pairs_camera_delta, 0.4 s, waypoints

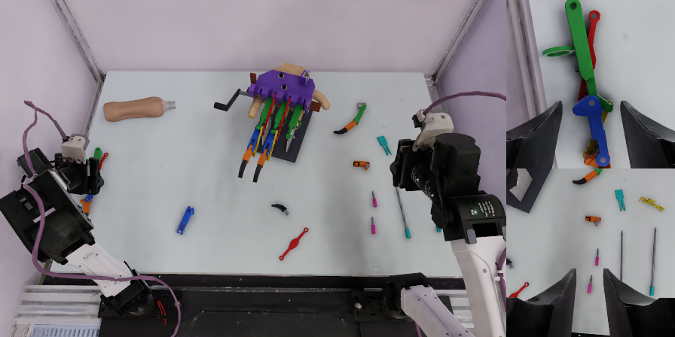R 318 -6 799, -5 -44 90, 100 -7 2, 28. L -468 30 1066, 10 -28 96, 99 14 -6, 62. Camera 958, -1 -51 -86

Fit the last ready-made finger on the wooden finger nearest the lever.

R: position x=+0 y=+0 z=+1 rotation rx=+0.1 ry=-0.3 rz=+0.5 grip=+1 | L: position x=-1 y=+3 z=+2 rotation rx=-0.6 ry=-0.3 rz=-0.4 grip=+1
